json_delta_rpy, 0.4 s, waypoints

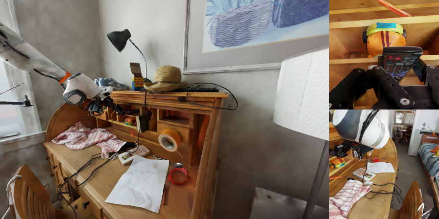R 720 118 262, 72 -1 -69, 2 100 0, 49. Camera 318 -598 435, 77 61 -19, 62 -79 1

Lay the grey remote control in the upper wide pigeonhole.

{"arm": {"position": {"x": 3.6, "y": 0.7, "z": -3.9}, "rotation": {"roll": 0.7, "pitch": 0.4, "yaw": 0.1}, "grip": 0.09}}
